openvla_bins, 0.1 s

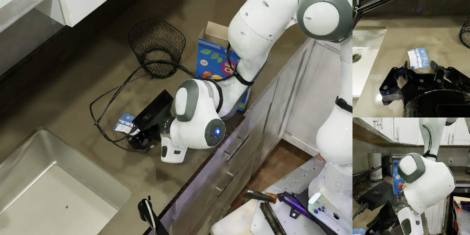R -119 36 1443, -63 -1 77, 60 -64 49, 79. Camera 1202, 0 -58 -81

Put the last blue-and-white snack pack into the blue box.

128 129 129 128 128 128 227
